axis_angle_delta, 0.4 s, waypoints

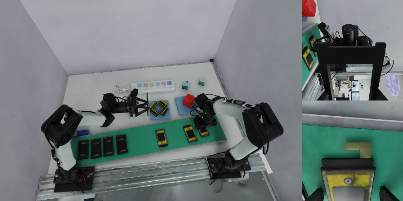R 218 -308 39, -2 0 -100, 19 -98 0, 71. L 277 12 216, -1 -100 1, 0 1 100, 56. Camera -180 -6 967, 55 -1 -84, -6 -100 -3

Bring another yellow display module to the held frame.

right position: 0.7 0.4 -0.1; rotation: 0.66 -0.72 -0.20 0.7; gripper: 7.1
left position: 0.0 0.0 0.0; gripper: 4.1
